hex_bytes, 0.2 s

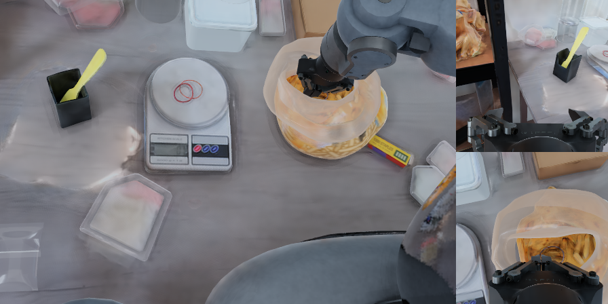R 298 751 478, 5 98 20, 99 -2 -15, 2. L -275 745 271, 25 58 78, 96 -2 -30, 103. Camera 853, 18 89 42, 98 -20 0

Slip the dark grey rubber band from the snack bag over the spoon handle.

85B80B6FE8A08BB7C5FFF800800800800800800000
